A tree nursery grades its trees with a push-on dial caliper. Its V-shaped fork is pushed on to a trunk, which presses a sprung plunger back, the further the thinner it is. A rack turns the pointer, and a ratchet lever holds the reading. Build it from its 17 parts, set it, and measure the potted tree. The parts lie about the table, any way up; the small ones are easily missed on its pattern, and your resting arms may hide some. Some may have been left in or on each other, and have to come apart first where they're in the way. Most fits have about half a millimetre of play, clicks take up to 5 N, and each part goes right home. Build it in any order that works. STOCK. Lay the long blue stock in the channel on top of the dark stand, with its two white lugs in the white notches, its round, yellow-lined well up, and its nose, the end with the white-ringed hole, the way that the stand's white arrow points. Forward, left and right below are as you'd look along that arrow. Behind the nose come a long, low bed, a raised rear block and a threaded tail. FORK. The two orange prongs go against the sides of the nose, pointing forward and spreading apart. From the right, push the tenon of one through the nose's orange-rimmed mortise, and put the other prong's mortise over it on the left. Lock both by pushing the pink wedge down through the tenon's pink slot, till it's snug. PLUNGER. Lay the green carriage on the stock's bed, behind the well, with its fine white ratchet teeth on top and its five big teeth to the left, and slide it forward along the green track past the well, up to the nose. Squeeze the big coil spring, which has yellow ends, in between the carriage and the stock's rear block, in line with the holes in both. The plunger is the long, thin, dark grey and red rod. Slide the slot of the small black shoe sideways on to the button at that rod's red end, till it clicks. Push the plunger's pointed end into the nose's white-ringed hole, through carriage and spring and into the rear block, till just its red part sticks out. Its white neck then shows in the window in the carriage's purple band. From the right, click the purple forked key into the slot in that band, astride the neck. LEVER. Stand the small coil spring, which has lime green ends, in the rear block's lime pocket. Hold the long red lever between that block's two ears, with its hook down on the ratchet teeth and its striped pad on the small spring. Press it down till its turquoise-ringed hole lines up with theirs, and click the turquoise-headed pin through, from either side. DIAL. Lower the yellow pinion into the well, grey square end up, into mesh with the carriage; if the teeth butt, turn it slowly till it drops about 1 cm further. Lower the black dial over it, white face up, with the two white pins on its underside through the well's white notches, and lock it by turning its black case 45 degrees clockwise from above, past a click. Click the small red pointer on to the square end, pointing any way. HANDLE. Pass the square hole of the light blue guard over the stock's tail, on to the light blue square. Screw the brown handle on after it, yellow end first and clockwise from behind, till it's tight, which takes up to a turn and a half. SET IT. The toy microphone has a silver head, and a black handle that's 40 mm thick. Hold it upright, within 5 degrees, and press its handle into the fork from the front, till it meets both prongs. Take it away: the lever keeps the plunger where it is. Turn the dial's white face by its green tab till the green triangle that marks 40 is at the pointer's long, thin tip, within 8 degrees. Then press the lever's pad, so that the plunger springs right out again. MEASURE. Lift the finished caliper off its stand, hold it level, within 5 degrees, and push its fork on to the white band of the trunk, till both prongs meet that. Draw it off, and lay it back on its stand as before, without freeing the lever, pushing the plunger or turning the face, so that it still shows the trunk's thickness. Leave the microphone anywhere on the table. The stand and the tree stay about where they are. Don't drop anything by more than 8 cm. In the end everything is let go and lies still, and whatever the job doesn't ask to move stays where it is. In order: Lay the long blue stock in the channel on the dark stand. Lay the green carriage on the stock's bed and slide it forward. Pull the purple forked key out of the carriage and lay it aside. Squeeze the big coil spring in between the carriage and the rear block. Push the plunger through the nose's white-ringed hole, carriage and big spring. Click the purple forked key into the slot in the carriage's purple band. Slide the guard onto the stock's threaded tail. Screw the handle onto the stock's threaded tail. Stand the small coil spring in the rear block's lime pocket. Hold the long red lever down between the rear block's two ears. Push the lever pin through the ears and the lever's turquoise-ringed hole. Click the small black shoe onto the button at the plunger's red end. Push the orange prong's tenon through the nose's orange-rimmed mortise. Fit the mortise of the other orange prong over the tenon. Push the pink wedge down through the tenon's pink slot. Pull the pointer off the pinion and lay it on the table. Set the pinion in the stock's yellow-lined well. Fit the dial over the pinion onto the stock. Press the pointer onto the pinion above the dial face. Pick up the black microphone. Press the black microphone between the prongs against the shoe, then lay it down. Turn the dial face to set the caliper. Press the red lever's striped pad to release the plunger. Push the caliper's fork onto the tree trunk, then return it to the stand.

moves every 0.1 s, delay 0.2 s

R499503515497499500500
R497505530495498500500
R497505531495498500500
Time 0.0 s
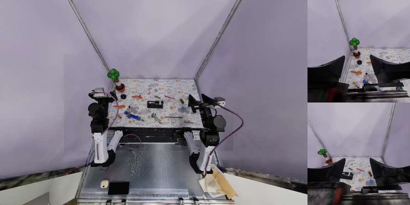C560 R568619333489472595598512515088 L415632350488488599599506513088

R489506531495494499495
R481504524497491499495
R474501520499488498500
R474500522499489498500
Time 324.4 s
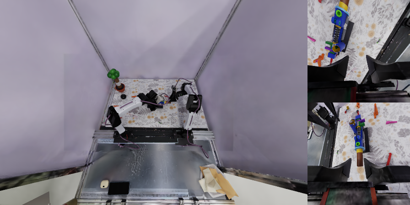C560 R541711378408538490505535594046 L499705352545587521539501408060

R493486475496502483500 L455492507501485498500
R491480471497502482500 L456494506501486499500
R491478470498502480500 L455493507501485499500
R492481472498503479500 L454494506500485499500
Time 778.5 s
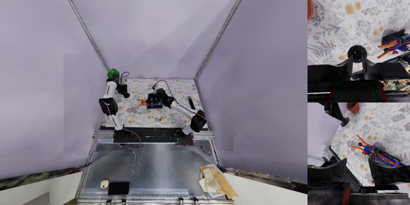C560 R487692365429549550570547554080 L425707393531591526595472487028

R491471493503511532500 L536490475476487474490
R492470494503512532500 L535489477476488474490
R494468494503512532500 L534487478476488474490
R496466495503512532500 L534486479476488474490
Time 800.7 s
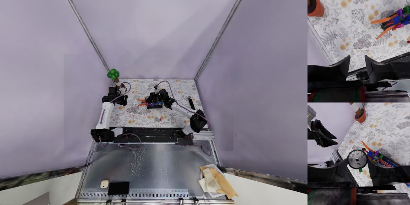C560 R486691368420536549560555558069 L427695362519582554594500466050

R499502500
hold
hold
R503502501501498493490
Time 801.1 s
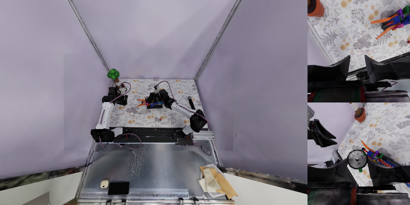C560 R485691368421536549561555557069 L427695362519582554594500466050

R507504502502496486490
R509505502503494480490
R512509501503493476490
R515515500503493473490
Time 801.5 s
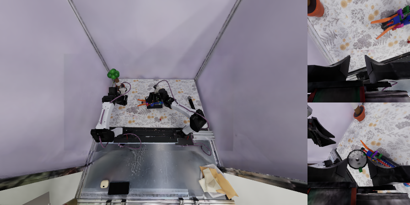C560 R485691369422540548562551560069 L427695362519582554594500466050

R517519499502494471490
R519521498502494470490
R520519498503495469490
R518517496503494469490
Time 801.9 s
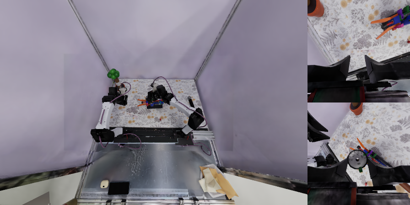C560 R487690371428553544566535566069 L427695362519582554594500466050

R517516496503494469490
R514513498503494472490
R512511499504494475490
R510510501503496482490
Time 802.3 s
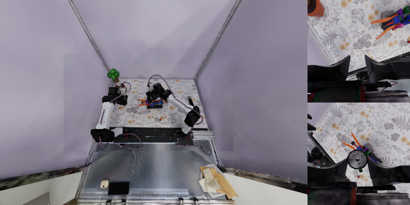C560 R489692372440567543568516572069 L427695362519582554594500466050

R509510502503498488490
R511516501501500492490
R512520499500501494490
R511519499499501495490 L497500501500500501500
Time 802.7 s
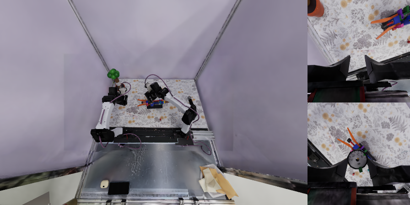C560 R490693373447574542566504575069 L427695362519582554594500466050

R509516498500501495490 L495500501500500503500
R506506500501501497490 L492500500502502510500
R505504500501501498490 L488500499503505517500
R505504501 L487499497505508522500
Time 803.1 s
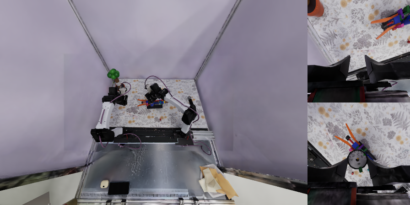C560 R491697372449576541565503576069 L427696362519582554594500466050

R505504500 L486496497507509525500
R505504500 L485493497509510527500
R504503500 L485491498510510527500
R502499500 L484491500510509528500
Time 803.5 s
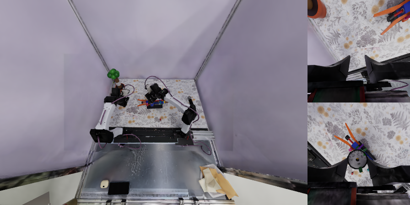C560 R492698372450576541565502576069 L426698360510584553589516458050

R501496501 L484491500510508528500
R500495500 L487491501510507528500
R500496500 L490491500511507527500
R500496499 L494490500511506527500
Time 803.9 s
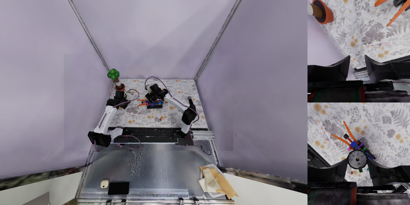C560 R492699372452577541566501575069 L425698358497582557576538448050

R500496499 L496490499512505527500
R500497499 L503491498512504526500
R500497499 L508493497512503525500
L518494496512503524500
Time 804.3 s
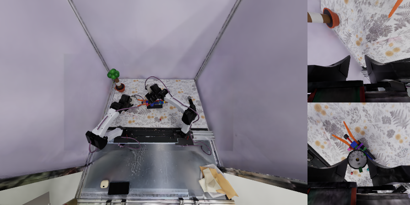C560 R492699372451577541566501575069 L427699356486577563557558442050

L524495496513502523500
L514495498511498517500
L514497497510497516500
L515497496510498516500
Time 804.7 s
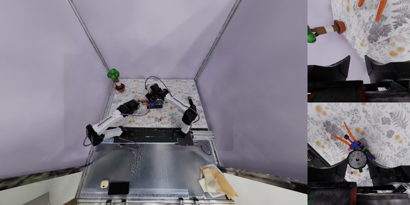C560 R492698372451576542566501575069 L438700353480568571534573440050

L520495495510500515500
L526495496510502516500
L528492498511502516500
L529487499511503514500
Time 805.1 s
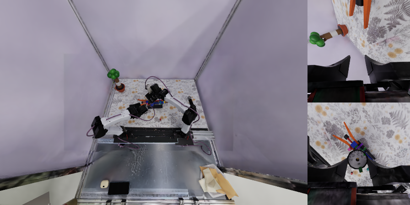C560 R492698372451576542566501575069 L446704351473562574517578440050

L527486500511503512500
L523484500511502511500
L522484501511503512500
L524486500510504512500
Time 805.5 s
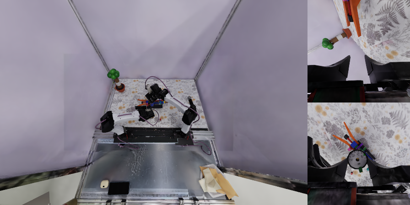C560 R492698372451576542566501575069 L457707349470556577501581442050

L525488500509504512500
L525488501509504510500
L523488502509504508500
L514486503508502506500
